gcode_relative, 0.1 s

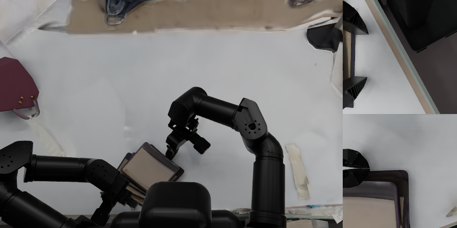R 367 18 13, -31 27 -91, -69 60 41, 0. L 192 202 -1, 0 0 -100, 51 86 0, 76. Camera -18 -4 1198, 44 1 -90, -1 -100 -2

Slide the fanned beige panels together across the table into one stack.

T1 G91 G1 X-0.4 Y1.3 Z0.0 A0.0 B0.0 C0.2 S0.0
T2 G91 G1 X0.0 Y0.0 Z0.0 A0.0 B0.0 C0.0 S75.2
